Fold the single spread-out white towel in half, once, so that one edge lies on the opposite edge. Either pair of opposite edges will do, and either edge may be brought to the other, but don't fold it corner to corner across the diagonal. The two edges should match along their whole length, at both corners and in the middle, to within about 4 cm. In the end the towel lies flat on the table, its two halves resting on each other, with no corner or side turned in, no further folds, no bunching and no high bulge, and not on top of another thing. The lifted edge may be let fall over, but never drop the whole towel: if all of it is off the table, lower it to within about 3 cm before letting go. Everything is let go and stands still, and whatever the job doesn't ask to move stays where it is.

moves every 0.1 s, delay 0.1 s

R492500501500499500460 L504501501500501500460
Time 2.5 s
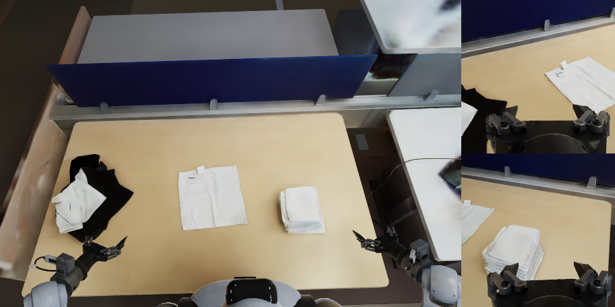C560 R617760323467560573591499542090e617726183 L394755317527559576594500466090e402726176

R485501502500497499460 L507501503499502501460
R465502504499493499461e509479503 L517503507499506502460e489476502
R450503507499491498479e515472508 L524505509498508502479e485468504
R435507506498488497491 L531510509497510502491
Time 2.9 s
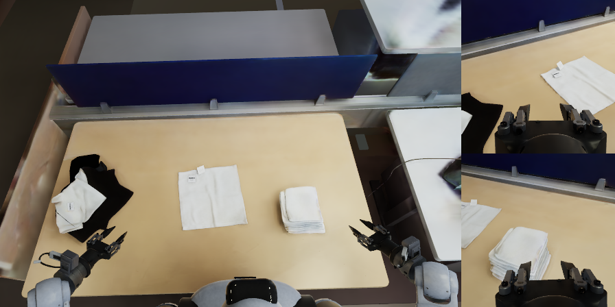C560 R608760325464561571589498546046e620723185 L398755319530559575592501462047e400721177

R427508507498486497500 L534510511497512503500
R423510507497485497500e531479537 L536512512497513503500e475478519
R424510508498484497500e535474548 L536513513497513503500e474475522
R426514505498483496500 L536517511496513503500
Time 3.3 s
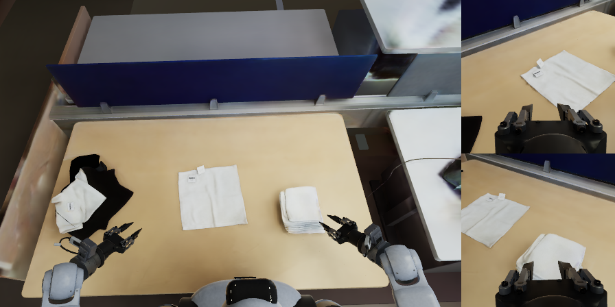C560 R580763330455565561578496562041e631716197 L412759324540563566585503447042e391714184

R426516505497483496500 L536518511497514504500
R427518505497483496500 L535521511497515504500
R428520506498482496500e520481597 L535523512496515503500e472486541
R430525505497481496500e508481605 L533528512496516503500e472486547
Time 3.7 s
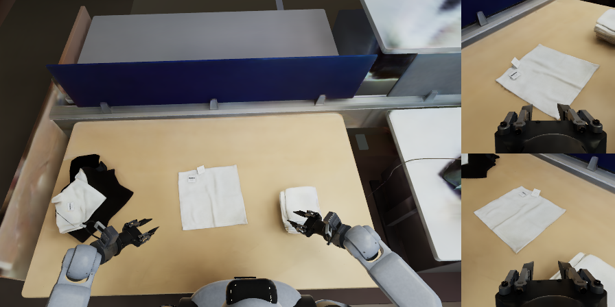C560 R550770335446569547561494579041e644709228 L426767328548569555572505430042e380709198

R433529506497480495500 L532532510496517504500
R438535508497479495500 L529538509495518505500
R441539508497478495500e467488603 L529542509495519505500
R449550506496477494500e456488596 L526551508495521505500
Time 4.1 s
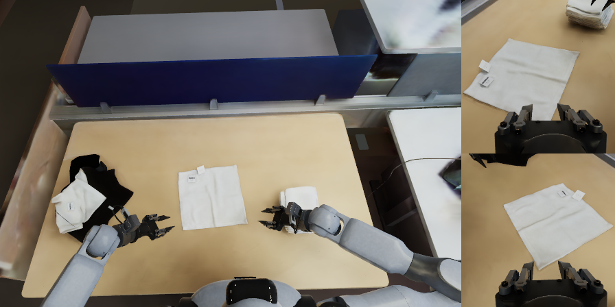C560 R522782338439574527534494594041e642705270 L440780332555574538551505414042e371705220

R458557507496475492500 L522558506494522505500
R473558508496478493500 L513558503494520505500
R484556507497480494500 L507556501495518505500
R495542504498487495500 L501541500496512504500
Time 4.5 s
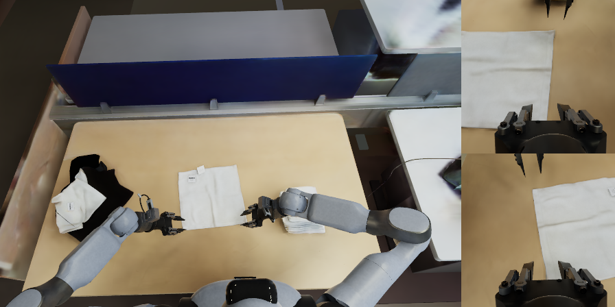C560 R506803340440580501499498600041e625703303 L448802334558580515522503402042e368705247

R500528503499493497500 L499527499497507502500
R502513502499497499500 L498513500
R502506500 L499505499e501495506
R500501500 Le500494503
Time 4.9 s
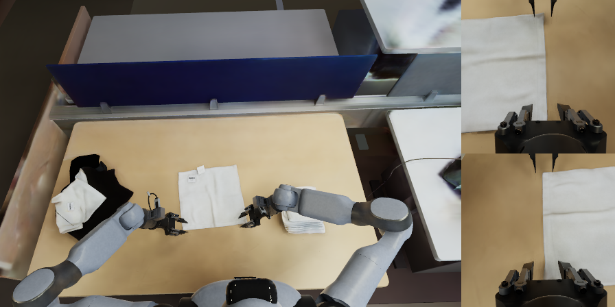C560 R505812341443582494489500599041e618706310 L448811334557582508513500401042e369707258

hold
hold
hold
R500502500 L501502501
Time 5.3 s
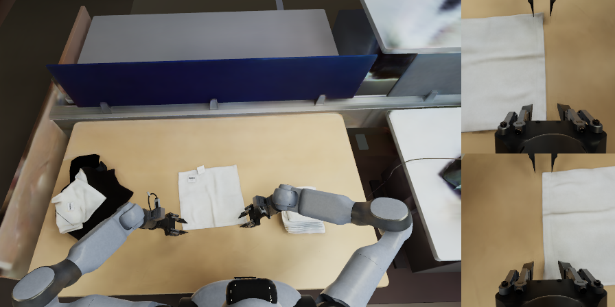C560 R505812341443582494489500599041e617706310 L448811334556582507513500401042e369706259

R500504500 L501503501
R500505499 L502504501
R500504500 L502505500
R500504501501501500500 L502505500
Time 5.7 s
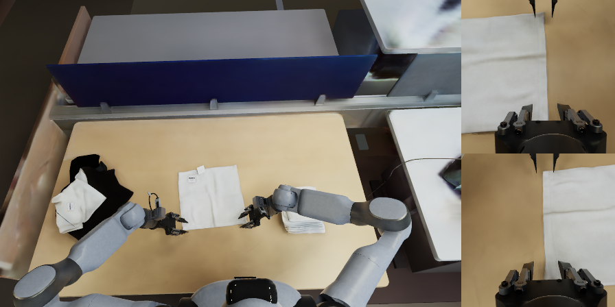C560 R505813341443582493489500599041e617706311 L449812335556582508513501401042e369706260

R500504501 L500505500
R500505499e496496503 L500505499
R500505500e495495504 L500505499e501496506
R501504502 L500505499e501495507
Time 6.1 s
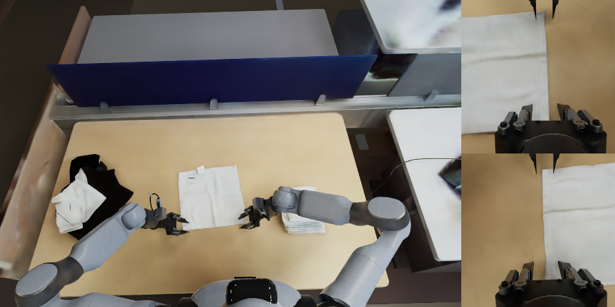C560 R505815341443582494490500599041e617706311 L449814335557582508513500401042e369706261

R501504502 L499505500
R500505502 L499505500
R501506501 L499505499
R500500500 L500500500
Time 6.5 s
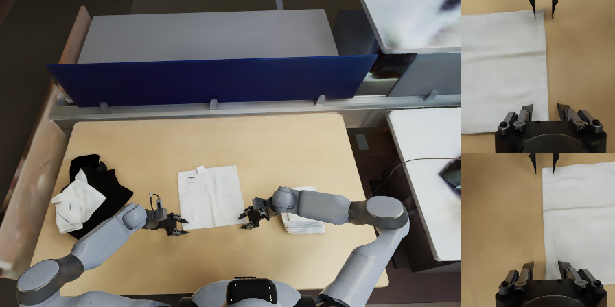C560 R504816341442582494490500599041e616706312 L449816335557582508513501401042e370705263

R500500500 L500500500
hold
hold
hold
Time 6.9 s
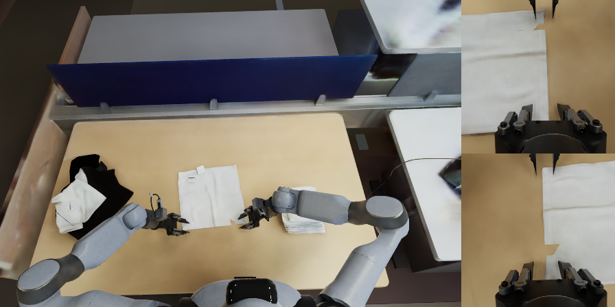C560 R504816341443582494490500599041e616706312 L449816335557582508513500401042e370705263

R500500500500500500460 L500500500500500500460
R500499500500500500460 L500499500500500500460
R500500500500500500472 L500500499500500500471
R501500500500500500491 L500500499500500500490
